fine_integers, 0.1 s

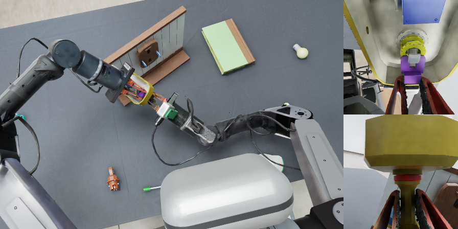R 458 69 223, 73 65 20, 58 -74 34, 14. L 439 87 296, -35 -63 -69, 58 -73 37, 15. Camera 164 69 1029, 26 -7 -96, -25 -97 0
45815,6905,22277,-15650,-9451,-21892,1384,43927,8670,29552,23809,6400,-7243,1462

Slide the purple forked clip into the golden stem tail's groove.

45907,6753,21905,-15664,-9476,-21824,0,43942,8533,29022,23814,6344,-7282,0
